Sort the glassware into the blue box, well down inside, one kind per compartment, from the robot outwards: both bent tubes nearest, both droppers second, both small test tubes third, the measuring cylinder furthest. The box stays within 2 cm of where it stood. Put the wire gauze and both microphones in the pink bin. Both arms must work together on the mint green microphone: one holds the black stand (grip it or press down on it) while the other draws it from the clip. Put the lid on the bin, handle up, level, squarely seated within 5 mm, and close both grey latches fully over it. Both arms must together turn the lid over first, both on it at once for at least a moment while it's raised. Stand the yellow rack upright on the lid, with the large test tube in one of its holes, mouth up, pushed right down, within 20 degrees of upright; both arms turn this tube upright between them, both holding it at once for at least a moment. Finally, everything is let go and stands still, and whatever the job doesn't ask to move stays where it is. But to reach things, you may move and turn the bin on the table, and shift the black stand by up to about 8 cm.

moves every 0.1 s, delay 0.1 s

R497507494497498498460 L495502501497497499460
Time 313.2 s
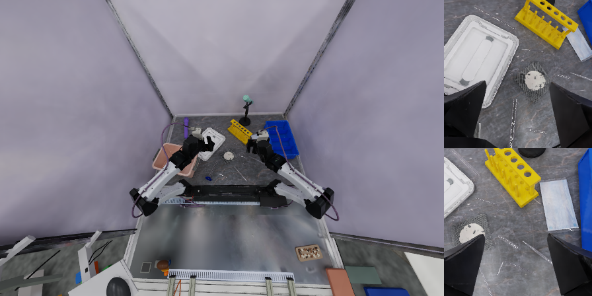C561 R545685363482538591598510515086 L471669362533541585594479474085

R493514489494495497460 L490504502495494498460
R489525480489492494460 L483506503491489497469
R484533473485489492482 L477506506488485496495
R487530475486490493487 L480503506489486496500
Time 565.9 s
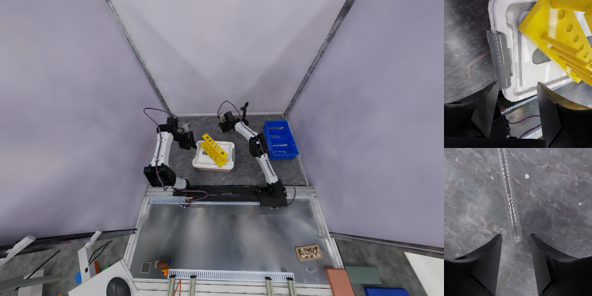C561 R494727425451573548573503569040 L444683360541588523591461487052

R466476515510486514500
R467474512509487514500
R468472511509488515500
R468470511509488515500
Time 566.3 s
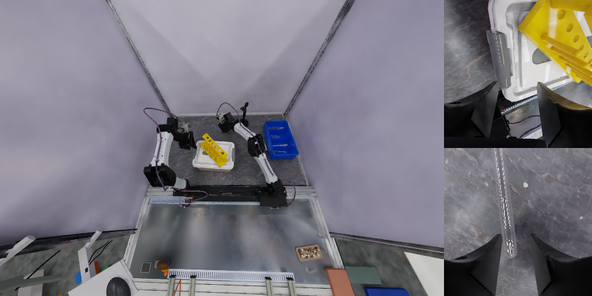C561 R493733428450572548569500572040 L444683360541588523591461487052

R468469511508488515500
R469467510508489515500
R470468508507490515500
R471469505506491515500
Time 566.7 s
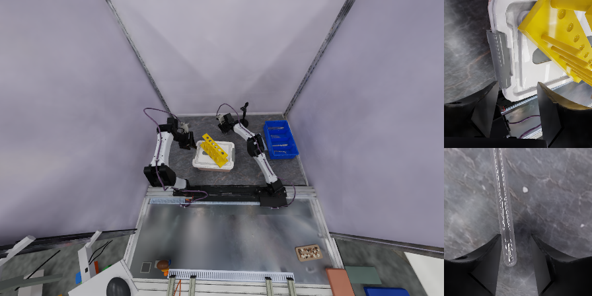C561 R493735430449571548567498574040 L444683360541588523591461488052

R471471505506491516500
R471472504505491515500
R472473502504491515500
R472472501504491514500
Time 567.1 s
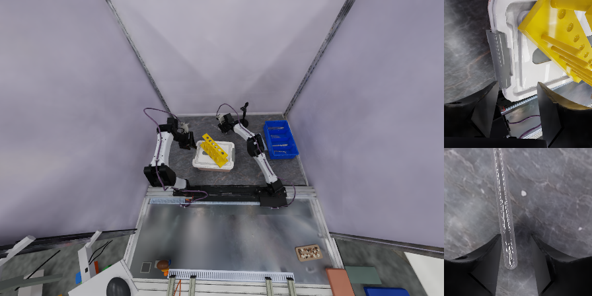C561 R492735431448570550567497574040 L444683360541588522591461488052

R472472501504491514500
R472472501504491514500
R473473500503491514500
R474474500503491513500
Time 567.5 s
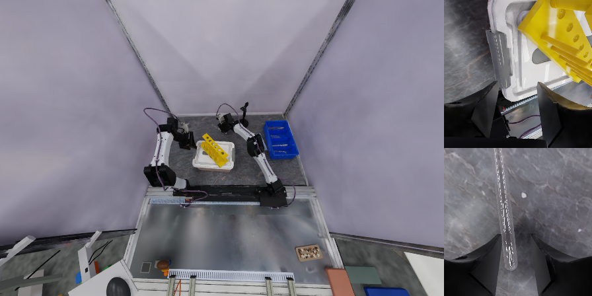C561 R491734431447568550566497575040 L444683360541588522591461487052

R478477499502492511500
R482479498502494509500
R487484498501495507500
R492491497499497505500
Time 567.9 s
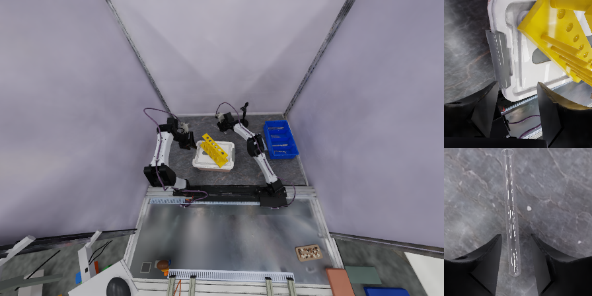C561 R487730432440563549563500578040 L444683360541588522591461488052

R496493497499498503500
R498494498
R500496499
R501497500
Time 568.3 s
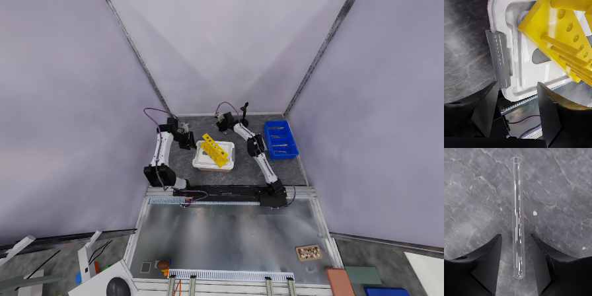C561 R485729431436561547560503580040 L444683360541588522591461488052

R502497500
R502497500
R502497500
R501497500
R501497500
R501497500
R502497500
R502497500
R501497500
R501498500
R501498500
R501498500
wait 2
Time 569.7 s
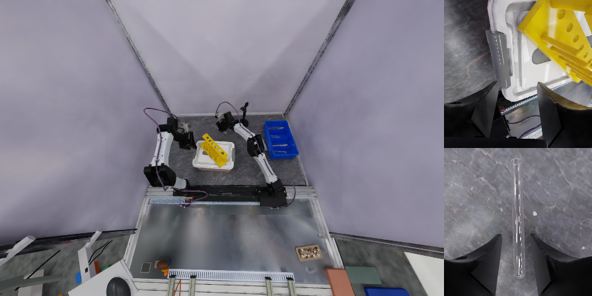C561 R485728432436561547561503579040 L444683360541588523591461488052

hold
hold
hold
hold
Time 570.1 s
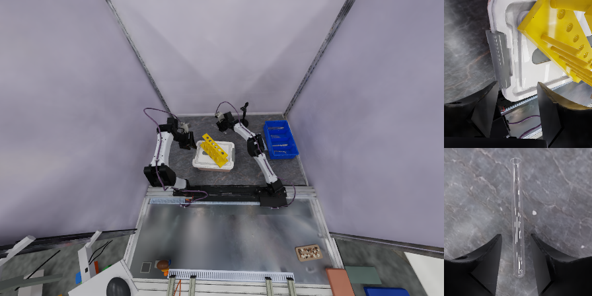C561 R485728431436561547561503579040 L444683360541588523591461488052

R500510501
R500518502500498500500
R500524502
R499530501
R499534500
R500538499
R500534499
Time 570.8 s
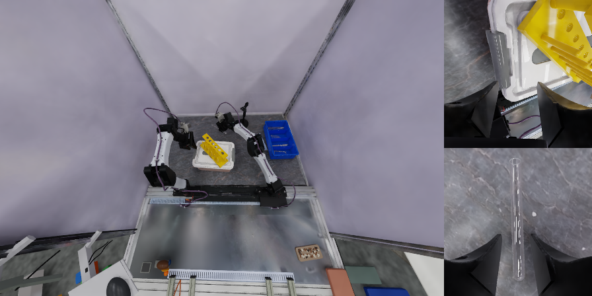C561 R485730432436560548561502579040 L444683360541588523591461488052

R500533499
R500532498498498499460
R500531498498498499460
R500531497497498499474
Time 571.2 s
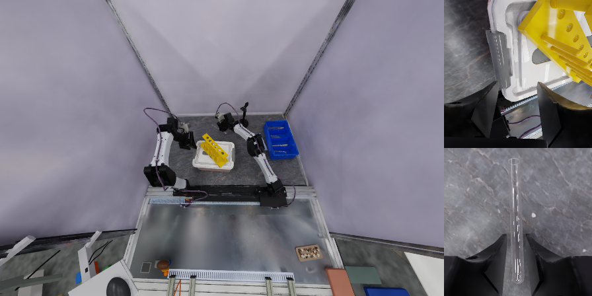C561 R485730433436559549561502579013 L444683360541588523591461488052

R500532497497498498500
R501532496497498498500
R501531496497498498500
R501525496497498498500
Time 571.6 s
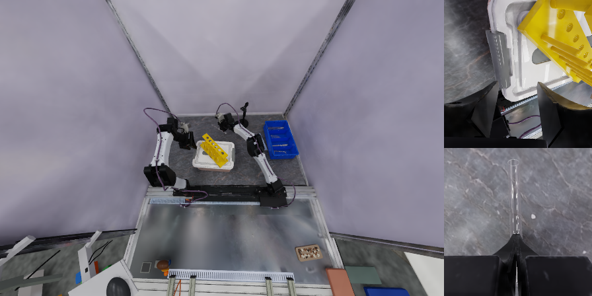C561 R484731433435558549561501579000 L444683360541588523591461488052

R502521494496498497500
R504517492495499496500
R505514491494499496500
R505512491494499496500
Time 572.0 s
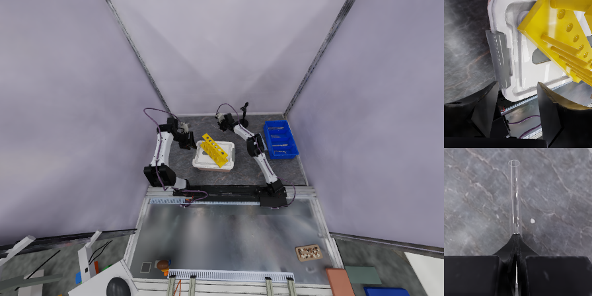C561 R484731434433556549560500580000 L444683360541588523591461488052

R505511491494499496500
R505511491494500496500
R505511491494500496500
R505511491494500496500
R505511491494500496500
R505511491494500496500
R505511491494500496500
R504510492495500496500
R504510493495500497500
R503510495496500497500
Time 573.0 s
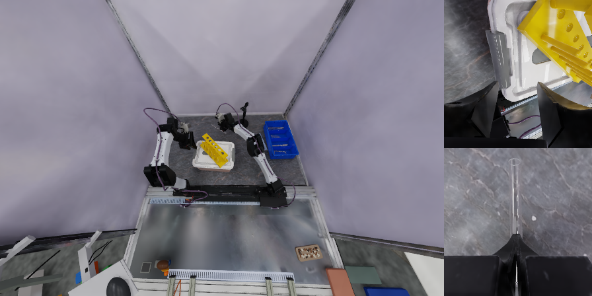C561 R484731433434558548560501580000 L444683360541588523591461488052

R503510497497500498500
R502509497
R502509497
R502508498
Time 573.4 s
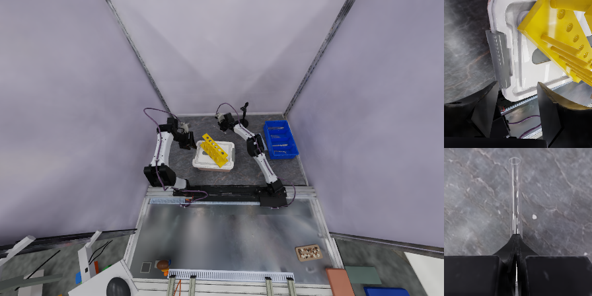C561 R484731433434559547560502580000 L444683360541588523591461488052

R501508498
R502507498
R501507498
R502507498
R501507498
R501507498
R501507498
R502507498
R501507498
R501507498
R501498499
R501490500
R501490500499500499540
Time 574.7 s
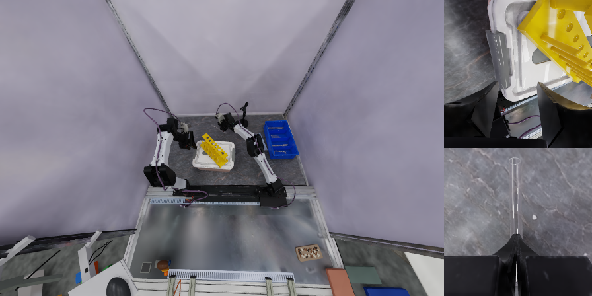C561 R484731433434559547559502580000 L444683360541588523591461488052

R500490500499500499540
R501490500500501499533
R499486503
R496474510506501503500
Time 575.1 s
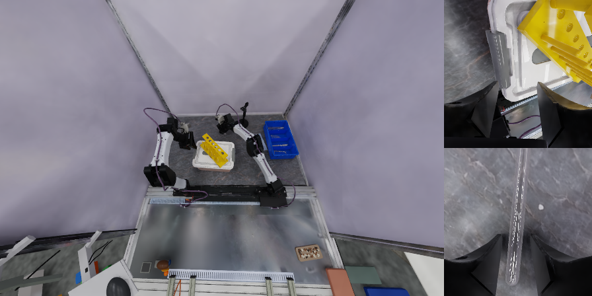C561 R486736430437565542559505581039 L444683360541588523591461488052

R496474510506501504500
R496474510506501504500
R496479509506501504500
R496485508506501503500
R497489507505501503500
R497493507505501503500
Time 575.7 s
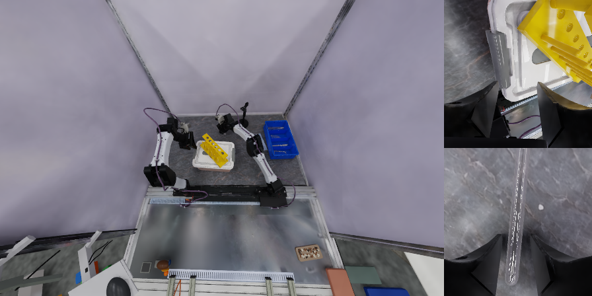C561 R486736430436564543559505581039 L444683360541588523591461488052

R498493506505501503500
R498496505504501503500
R498499504503501502500
R498500504502501502500
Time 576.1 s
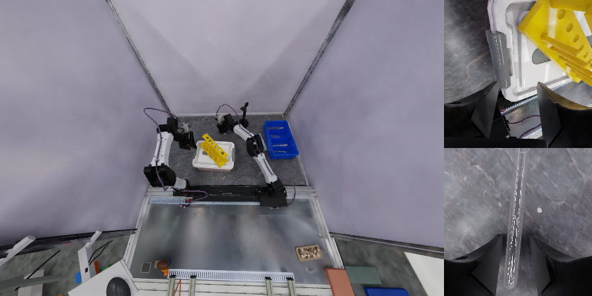C561 R485736431436562544559504581039 L444683360541588523591461488052

R499503503
R499506503
R499506503
R499505502
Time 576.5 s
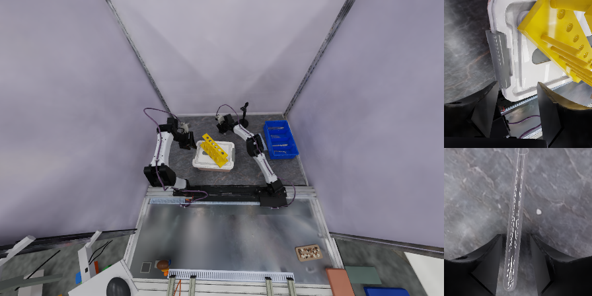C561 R485736431435561545559503581039 L444683360541588523591461488052

R500506501
R500506500
R500506500
R500506500
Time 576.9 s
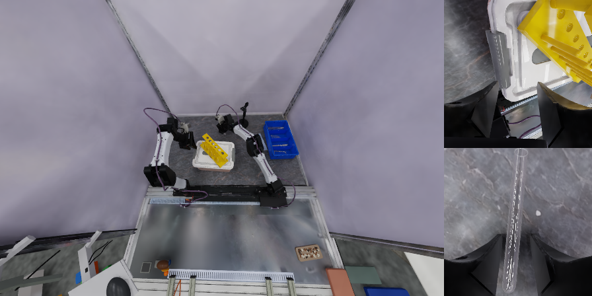C561 R485736432435561545559503581039 L444683360541588523591461488052

R500506499
R500506499
R501506499
R501506499
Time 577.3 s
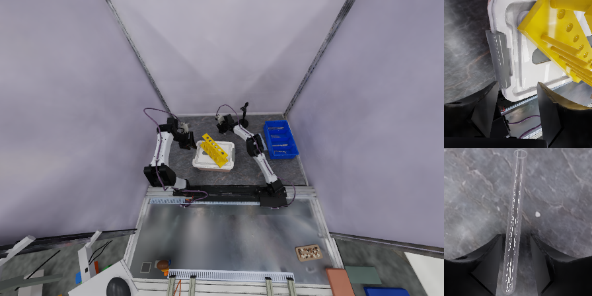C561 R485736432435560546559502581039 L444683360541588523591461488052

R502506498
R502506497
R502506497
R501506499
R500506500
R500506500498500499460
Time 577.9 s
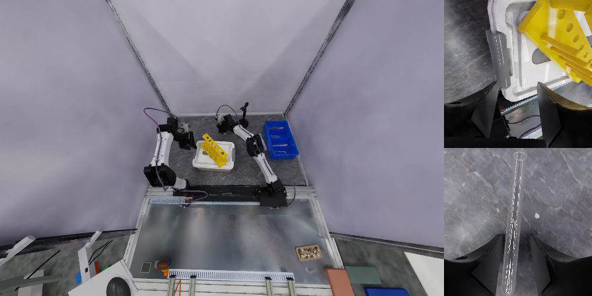C561 R484736433434559547559502581039 L444683360541588523591461488052

R500506500498500499460
R500506499498501499474
R501506499498501499483
R501506499498501499483
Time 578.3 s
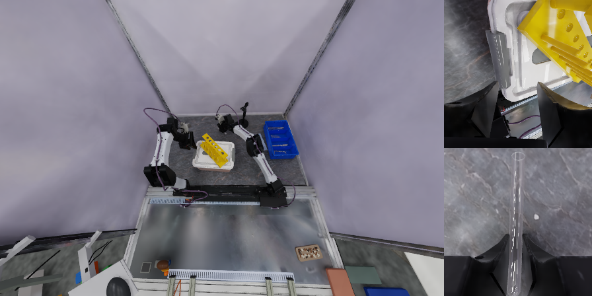C561 R484736433434559547559502581018 L444683360541588523591461488052

R502506500498501499483
R502503499
R501499499
R501496498
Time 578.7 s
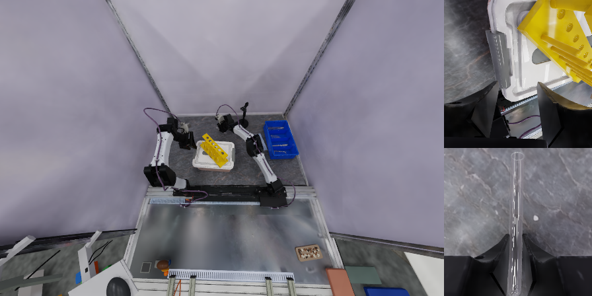C561 R484736433434559547559502581018 L444683360541588523591461488052

R501493498
R502491498
R502491499
R501491499
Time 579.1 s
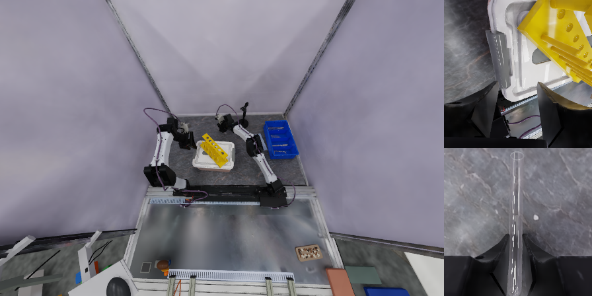C561 R484736433435560546559502581018 L444683360541588523591461488052

R501491500
R500491500
R501491500
R500491500
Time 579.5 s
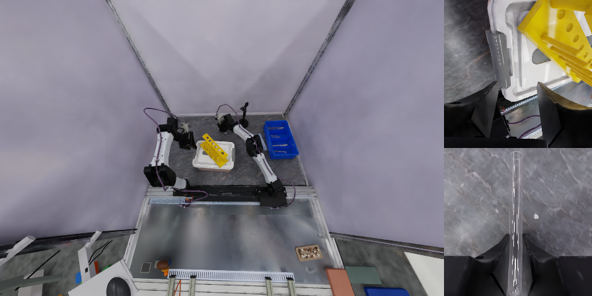C561 R484736433435560546559503581018 L444683360541588523591461488052

R500491500
R500491500
R500491501
R500491501
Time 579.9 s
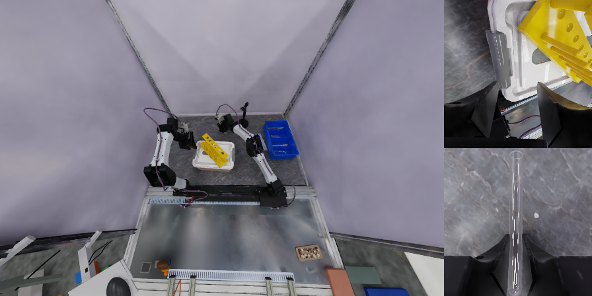C561 R485736433435561546559503581018 L444683360541588523591461488052

R500491501
R500492501
R499492501
R500492501
R499492501
R500493501
R499493501
R499493502
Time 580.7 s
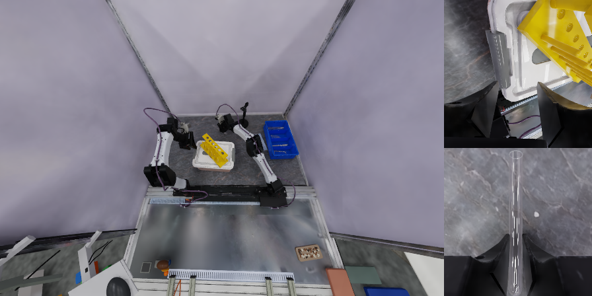C561 R485736432436562545560503580017 L444683360541588523591461488052

R499493502
R498493502
R498494502
R498494502
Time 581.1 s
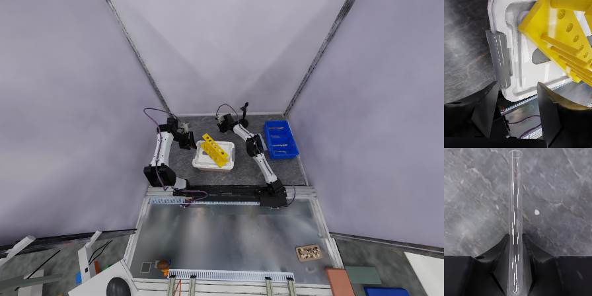C561 R485736432436562545560504580017 L444683360541588523591461488052

R498494503
R498495503
R498494502
R498495502
R498495502
R498495502
R499495503
R499495503
R499495503
R498484502505499503490 L504491503504500498500
R499472502507499504490 L508482505507501495500
R502454494510499509490 L514467509514501491500
R502436489515498514490 L519451513521501487500
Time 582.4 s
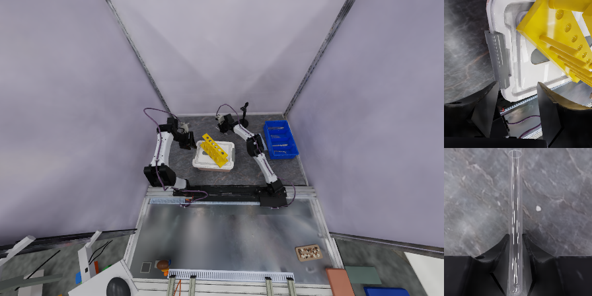C561 R486735430436563545560504580017 L445682360543587523590459487052

R504426480518497519490 L523438517527501485500
R502416478520496525490 L525430518530501483500
R501417475522495528490 L527430519529501483500
R501423472521494529490 L528432519529501482500
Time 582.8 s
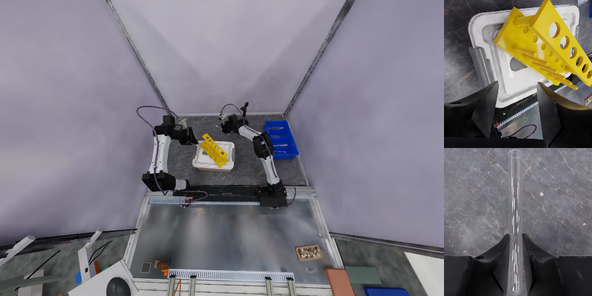C561 R491719420430552549559503580017 L450669363553575540585452479052

R500433473520494527490 L532444522527501483500
R498440475519493526490 L534455524526501484500
R497447480518494523490 L531467523523501486500
R499450479517494522490 L532479525521501486500
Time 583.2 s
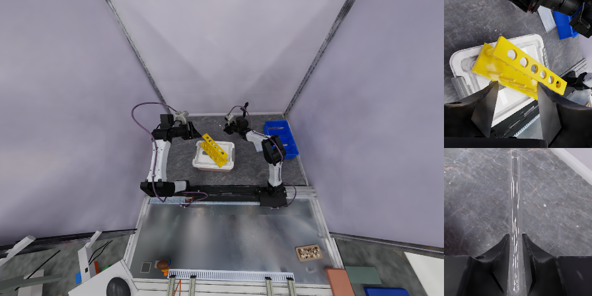C561 R494703410421530553557504582017 L458655367563556554577446466052

R501450477517495521490 L533482530522500486500
R502452477516495520490 L532482529522499487500
R503449475517495520490 L534480530524499487500
R504447474518495521490 L532479533526496487500
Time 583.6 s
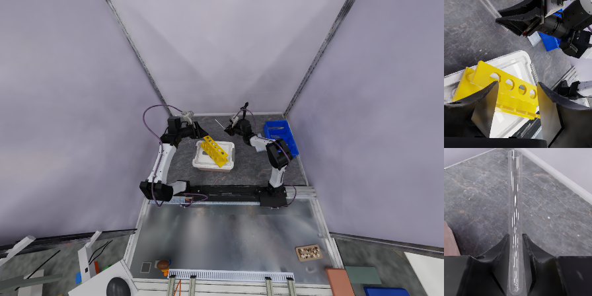C561 R496693403416511553554504584017 L469656371571542557569442457052

R505454475516495519490 L527480531525495488500
R505456475515495518490 L525481531525495487500
R505459478514495517490 L521479531525494487500
R505465479512496515490 L519482529523495489500
